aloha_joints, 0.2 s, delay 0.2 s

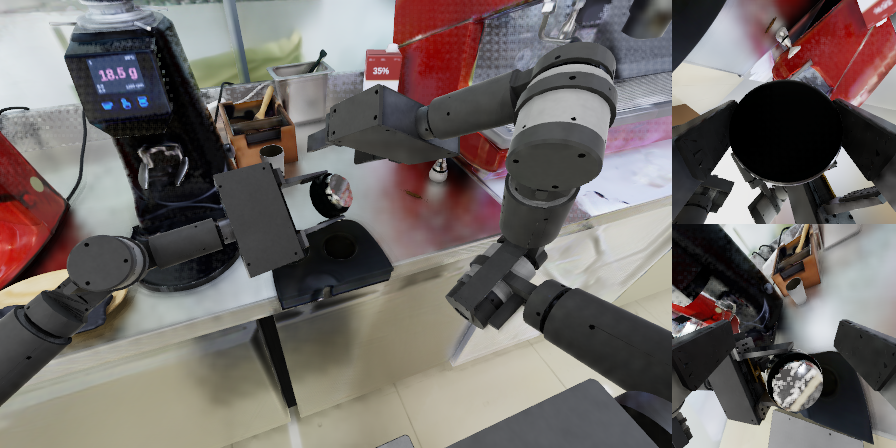R joints 161 -98 60 110 24 -115 -117, 554 -181 206, 74 40 -54, 12 -87 -49, 86. L joints -132 -99 147 -76 -81 26 -94, 534 -154 133, 15 -99 -2, 77 10 63, 70. Torso joints 411. Base. Head -20 44. Camera 143 -28 468, 68 -24 -69, -34 -94 0
[-2.309, -1.736, 2.572, -1.333, -1.418, 0.457, -1.634, 0.81, 2.812, -1.718, 1.054, 1.921, 0.422, -1.999, -2.048, 1.00, 0.411, 0.000, 0.000, 0.000, -0.344, 0.767]

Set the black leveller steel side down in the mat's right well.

[-2.360, -1.775, 2.620, -1.324, -1.252, 0.565, -1.279, 0.65, 2.812, -1.718, 1.054, 1.921, 0.422, -1.999, -2.048, 1.00, 0.411, 0.000, 0.000, 0.000, -0.342, 0.765]
